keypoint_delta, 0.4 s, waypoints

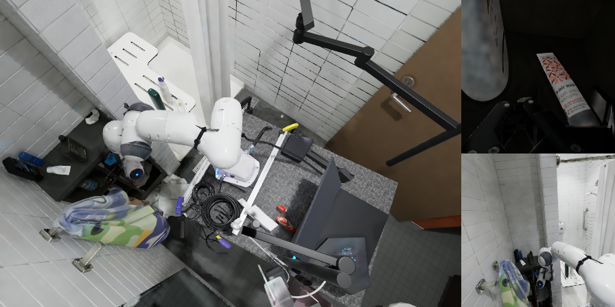R -648 1412 518, -53 60 60, 64 -18 74, 60. Camera 1267, 0 94 33, 100 0 0

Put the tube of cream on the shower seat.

R501501499505499505500501497
